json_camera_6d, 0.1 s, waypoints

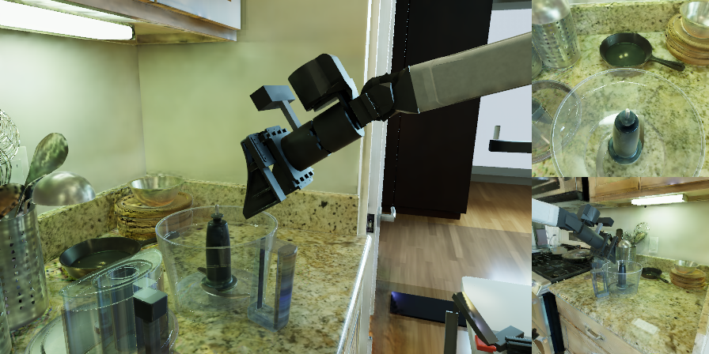R -7 45 624, -76 45 46, 41 -21 89, 74. Camera 378, 0 -97 -24
{"arm": {"position": [-0.007, 0.045, 0.624], "rotation": [-0.496, -0.868, 0.029, 0.415, -0.207, 0.886], "gripper": 0.074}}

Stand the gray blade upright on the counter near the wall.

{"arm": {"position": [-0.049, 0.064, 0.656], "rotation": [-0.457, -0.889, 0.011, 0.432, -0.212, 0.877], "gripper": 0.074}}
